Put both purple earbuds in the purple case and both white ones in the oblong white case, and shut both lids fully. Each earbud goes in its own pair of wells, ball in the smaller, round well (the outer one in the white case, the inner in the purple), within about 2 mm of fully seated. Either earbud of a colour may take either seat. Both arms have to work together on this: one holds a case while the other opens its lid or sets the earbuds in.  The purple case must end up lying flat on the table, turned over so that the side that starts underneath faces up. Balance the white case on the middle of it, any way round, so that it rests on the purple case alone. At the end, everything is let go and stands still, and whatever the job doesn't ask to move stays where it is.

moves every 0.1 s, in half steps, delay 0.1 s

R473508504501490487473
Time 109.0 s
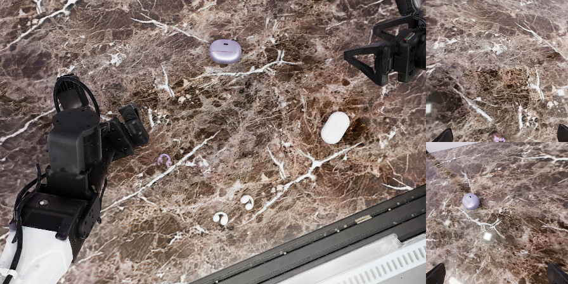C579 R562658319430559541568537563096 L456670292501572570592473527095

R444518510501482475473
R444514510503482477482
R433508512507476472500
R435504513509472471500
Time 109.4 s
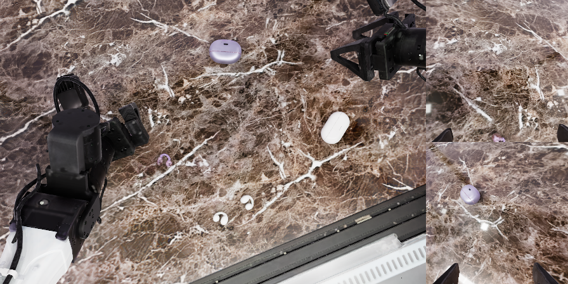C579 R556662320433566534567532567069 L456670292501572570592473527095

R443498514510476476500
R435510511507472472500
R439520506504470467500
R420518511507464462500
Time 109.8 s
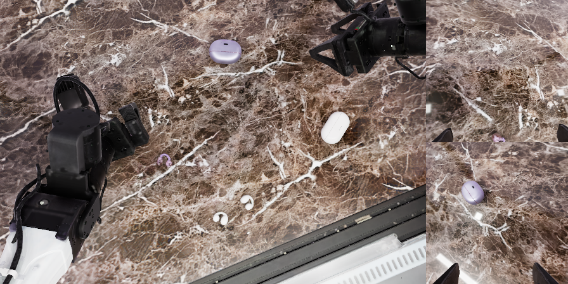C579 R547663323438574528562523575069 L456670292501572570592473527095

R414522511505458459500
R422526506504456458500
R428528504504456458500
R433530501502454458500
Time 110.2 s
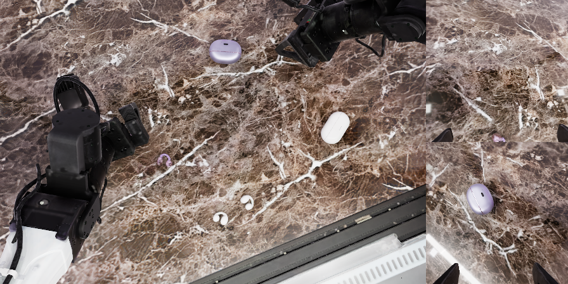C579 R530666327448584518548511587069 L456670292501572570592473527095

R434532498502452456500
R461526489501464466500
R471526486498466467500
R481522484497468469500
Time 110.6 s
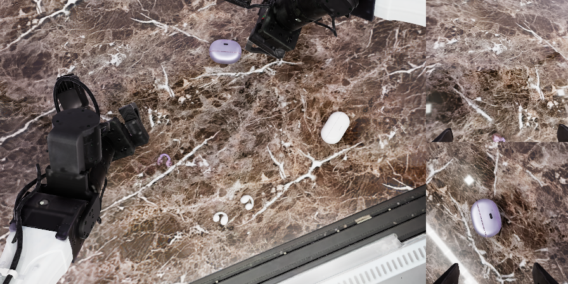C579 R520670329458590511533504594069 L456670292501572570592473527095

R468514494498470471500
R481516488498476478500
R495524481496480477500
R502524479495482479500
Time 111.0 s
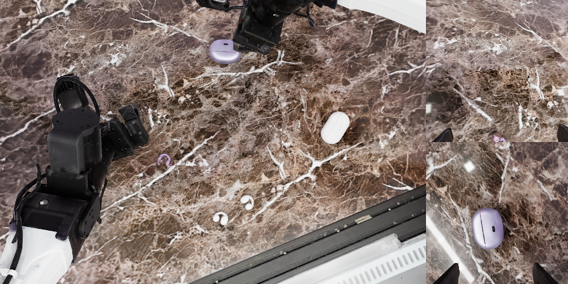C579 R514672330467594506521501598069 L456670292501572569592473527095

R492518488498484484500
R490520487497484486500
R493520484497486486500
R493518484496486488500
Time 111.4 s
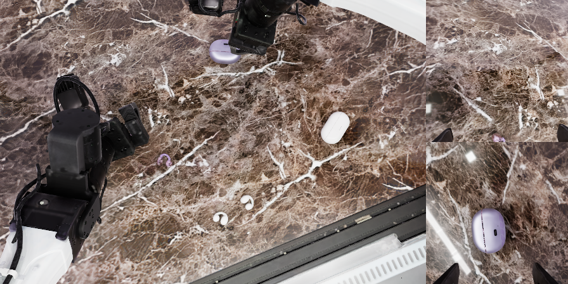C579 R512674331470595505516500599069 L456670292501572569592473527095

R493516484498488488500
R495514485498488488500
R500510485497490490500
R502508484497492490500
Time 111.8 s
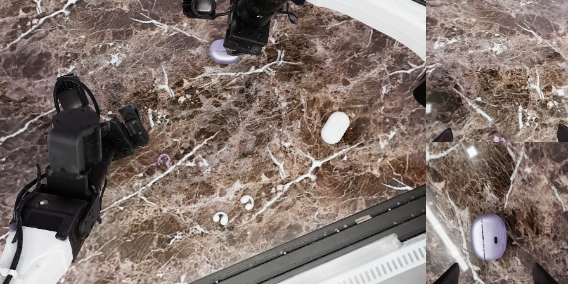C579 R510676331473596503512500599069 L456670292501572569592473527095

R507506483497494492500
R504504484498496493500
R503504486498496495500
R501504486
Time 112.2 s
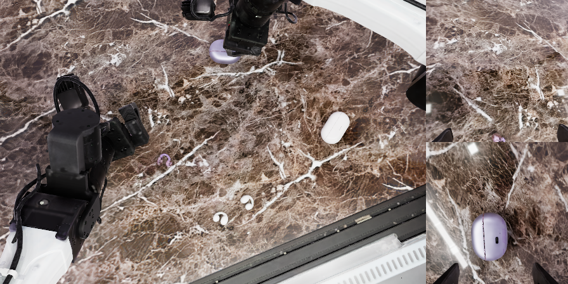C579 R510676330474597502511500599069 L456670292501572569592473527095

R501502487
R501504492
hold
hold
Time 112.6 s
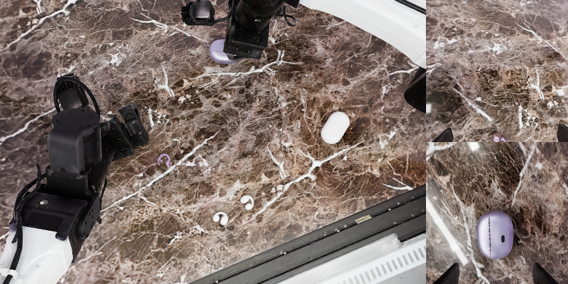C579 R510677329476597501510501600069 L456670292501572569592473527095

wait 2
R490518503
R484532502
R480536501502498501500
R478538500
R478528502502498505500
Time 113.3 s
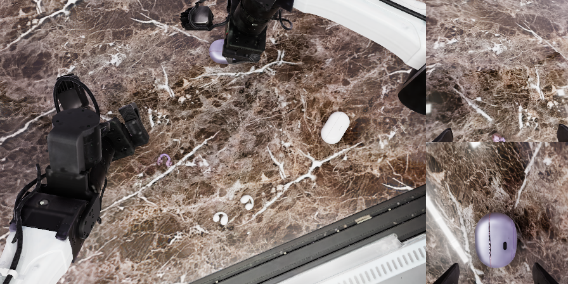C579 R510682328479598500509502600069 L456670292501572569592473527095

R477524504504498506500
R483526504
R488530502
R490532498
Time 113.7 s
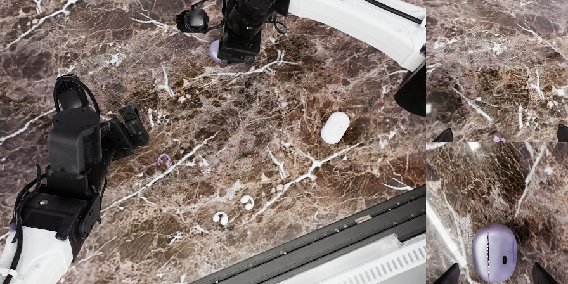C579 R508683329477597501508501600069 L456670292501572569592473527095

R490530498
R487530499
R489528500
R494522500499500502494
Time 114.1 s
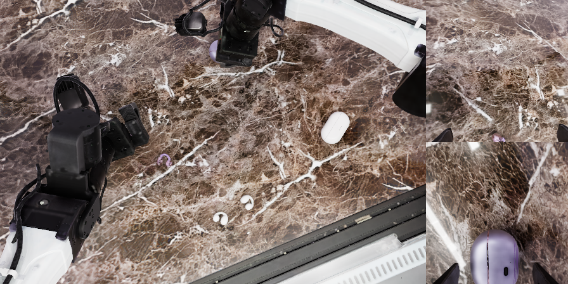C579 R507686329477597501508501600069 L456670292501572569592473527095

R494516500499500502494
R496512500
R496508500
R496508500
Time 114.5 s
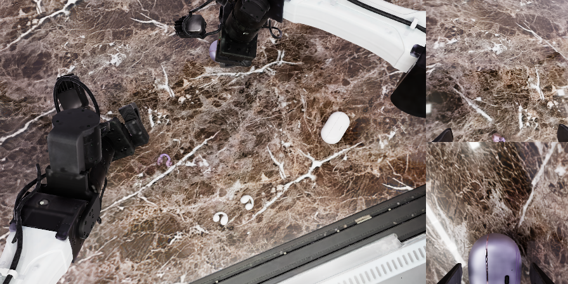C579 R507688329477597501508501600063 L456670292501572569592473527095

R496506500
R496500500501500503493
R496496500501500503493
R498496499
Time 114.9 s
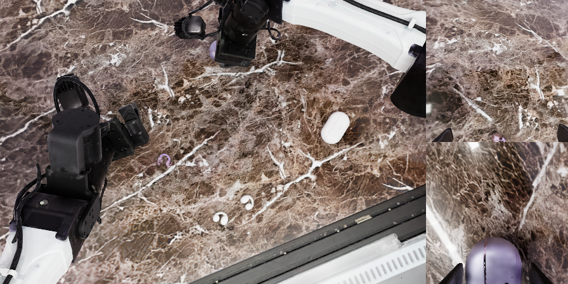C579 R506689329477597501508500600059 L456670292501572569592473527095

R499492497
R499492497
R499492497
R499492497500500500460
R498490499500500500460
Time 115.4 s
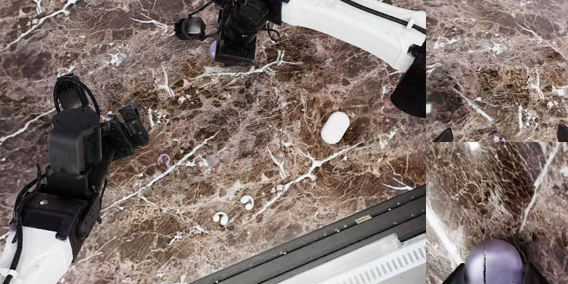C579 R506690329477597501508500600048 L456670292501572569592473527095

R500490500500500500460
R500490500500500500460
R500494500500500500460
R502494501
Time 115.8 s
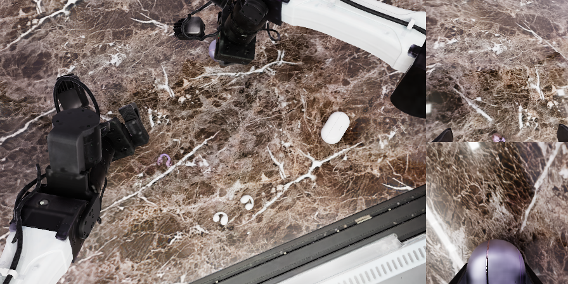C579 R506689329476597501508500600048 L456670292501572569592473527095

hold
hold
hold
hold
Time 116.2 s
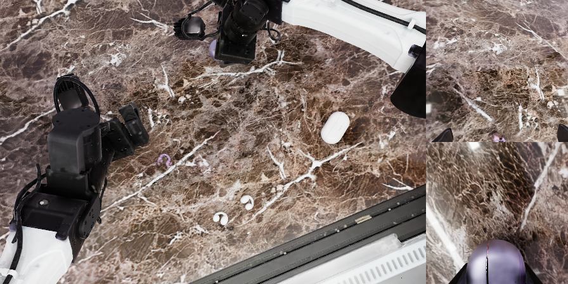C579 R506689329477597501508501600048 L456670292501572569592473527095

hold
R504468495500504500490
R509438488
R525438463500512500490
R542448442502520501490
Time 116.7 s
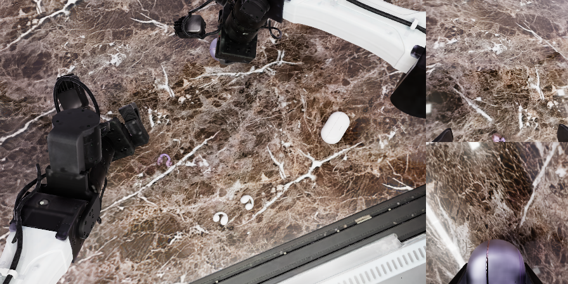C579 R507686328477597501509501600048 L456670292501572569592473527095

R554460424502526501490
R538460431507528509490
R524472445511530515490
R528492451510532513490
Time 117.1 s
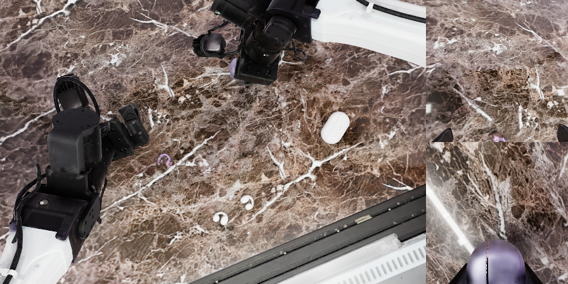C579 R517681313480598500517503599048 L456670292501572569592473527095

R519500473507526509490
R513506479507524509490
R508512486507522509490
R518520481508520507490
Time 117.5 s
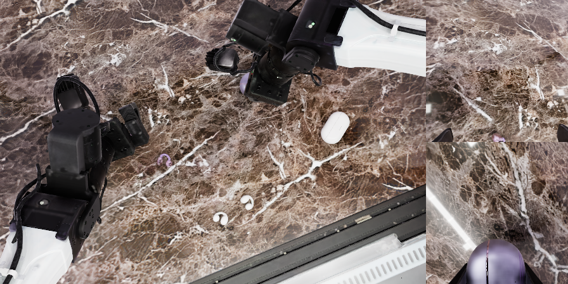C579 R521682307480598503525502597048 L456670292501572569592473527095

R514516480506518507490
R504506489508514507490
R497506501507512509490
R497508507508510507490
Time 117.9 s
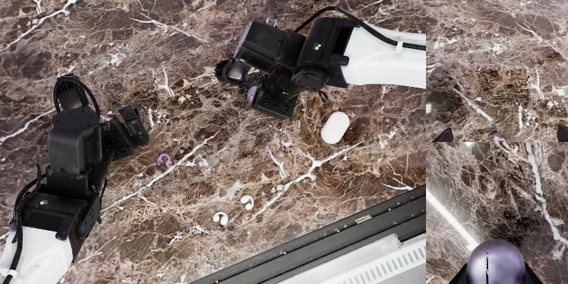C579 R524685302480598504530502595048 L456670292501572569592473527095

R499514508506508507490
R499516508507506505490
R499516508505504504490
R499514508505504504490
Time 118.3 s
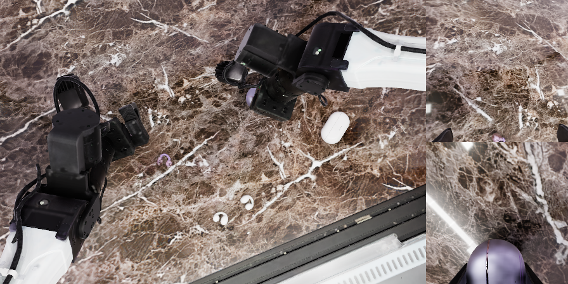C579 R524687303479598505532502595048 L456670292501572569592473527095

R502514507506504502490
R504516506504504501490
R504514506
R504512506
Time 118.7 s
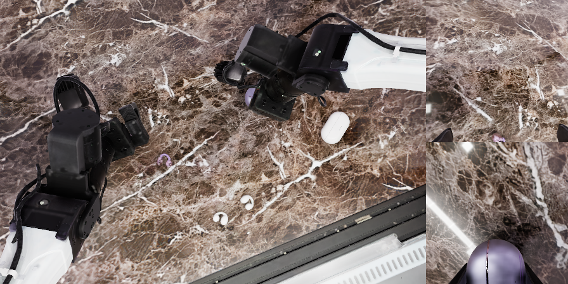C579 R524688303478597506532502595048 L456670292501572569592473527095

R504512506
R504512506
R505510504
R502506505
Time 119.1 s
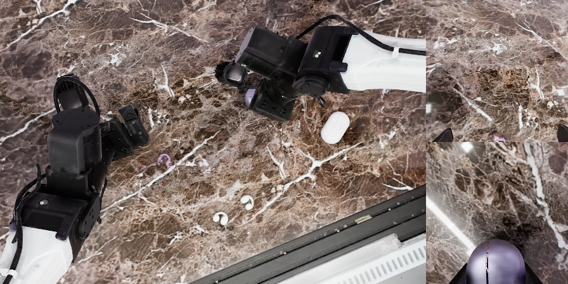C579 R524689303478597506532501595048 L456670292501572569592473527095

R500502504
hold
hold
hold
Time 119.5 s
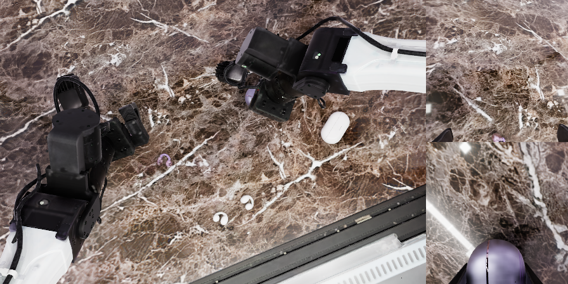C579 R524689304477597508533500594048 L456670292501572569592473527095

hold
hold
R503500499500500500522
R503500499500500500522
R505484498500500500521
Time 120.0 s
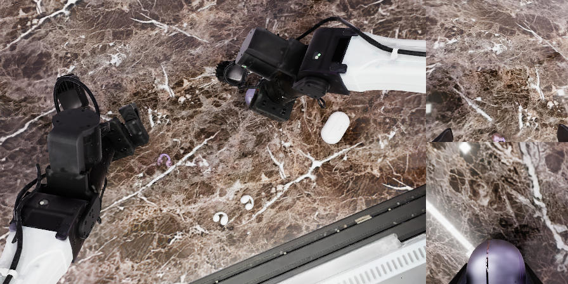C579 R524689303477597508533500594058 L456670292501572569592473527095

R507466498
R510452497
R513440494
R517432494
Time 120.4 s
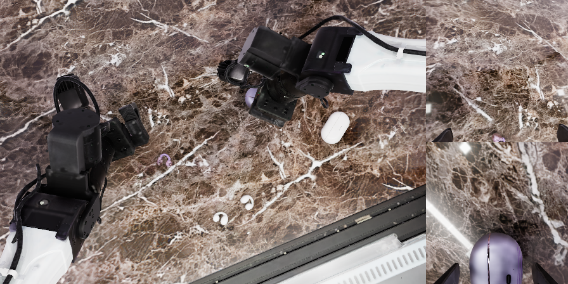C579 R525687303477597508533500594068 L456670292501572569592473527095

R517426494
R512442496511456494500
R507458498521414489500
R505478498532374485500
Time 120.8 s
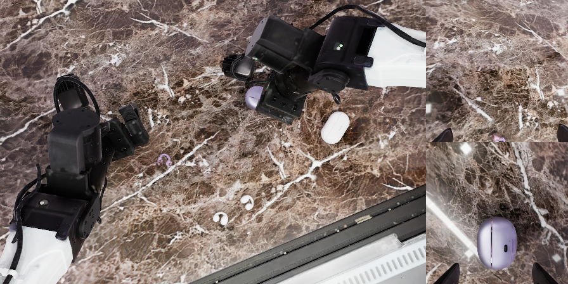C579 R526678303476597508523497597068 L456670292501572569592473527095

R505488498537352482500
R503490499539342483500
R501488498541336484500
R501488498541332484500
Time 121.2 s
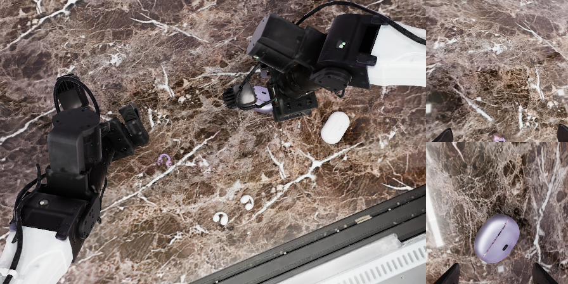C579 R527678303477597509465484592068 L456670292501572569592473527095

R501488498541332484500
R496490500524374477517
R492490503507418471517
R489494506497454469511
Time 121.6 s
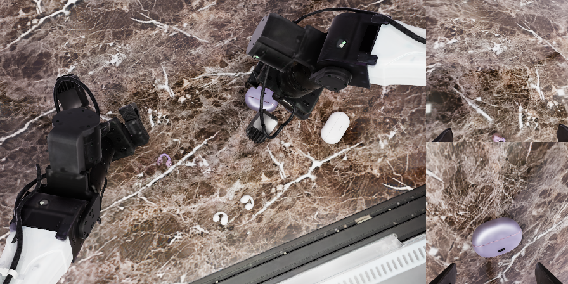C579 R527676304478597509415476547079 L456670292501572569592473527095

R499518502488474461500
R522534494481484450500
R527532491480490451500
R530524490483494461500
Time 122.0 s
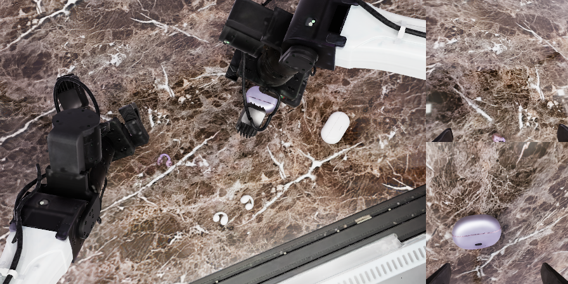C579 R520674307487599506408485536085 L456670292501572569592473527095

R540520486487496469500
R538516485490496477500
R530514488491496484500
R520514493493496486500
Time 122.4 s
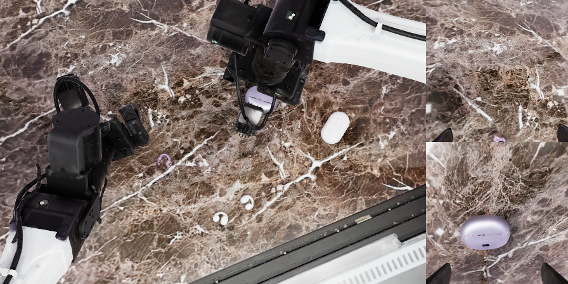C579 R522675306496600503407495535085 L456670292501572569592473527095

R517514494494496489500
R513514494496496490500
R510512496497498492500
R506508496
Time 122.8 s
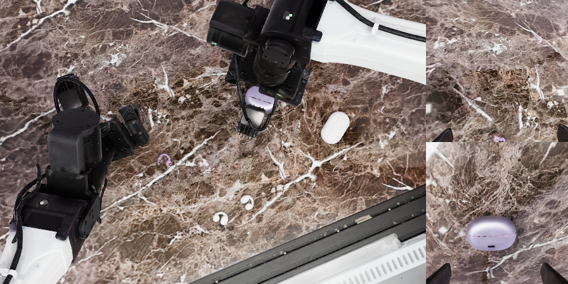C579 R524676305500600501406500534085 L456670292501572569592473527095

hold
R497496501
R497496503
R497496503
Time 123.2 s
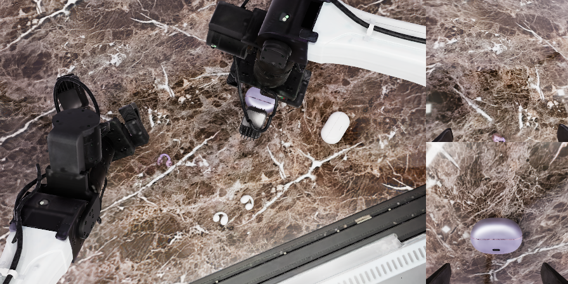C579 R525677305502600501406502534085 L456670292501572569592473527095

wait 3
R501518498
R501534498
R503542497
R501542498
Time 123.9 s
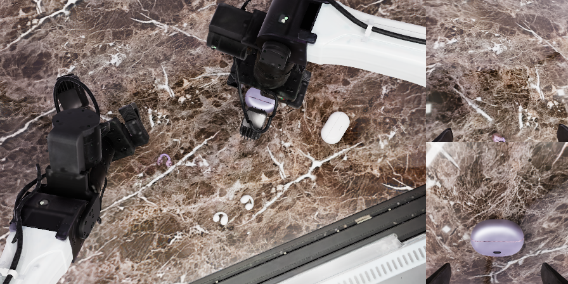C579 R526680304504600500406503534085 L456670292501572569592473527095

R495534502
R495530502
R495528502
R497524501
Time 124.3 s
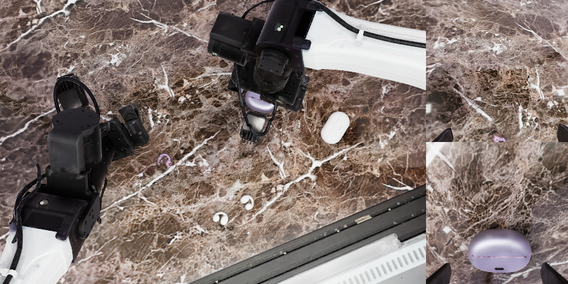C579 R526684304503600500406503534085 L456670292501572569592473527095

R497522501
R497524501
R500528500
R500524500
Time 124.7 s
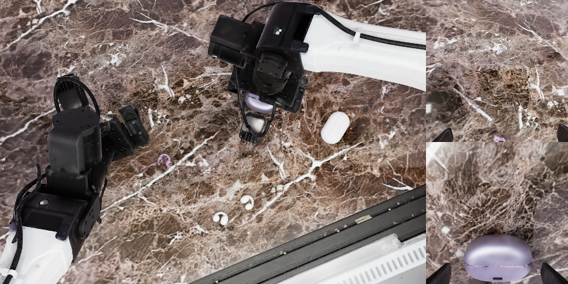C579 R525686305502600501406502534085 L456670292501572569592473527095

R501520498500502500494
R501516498500502500494
R503514499
R503516499
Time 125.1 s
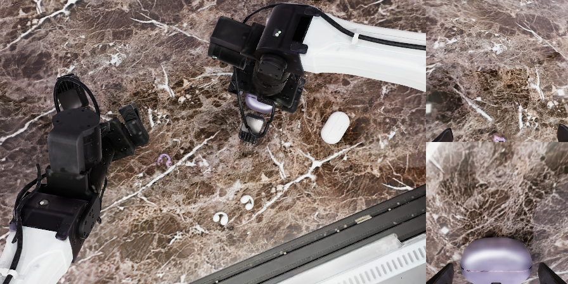C579 R525687305502600501406501534080 L456670292501572569592473527095

R503516499
R503512499
R500506500500502500494
R500504500500502500494
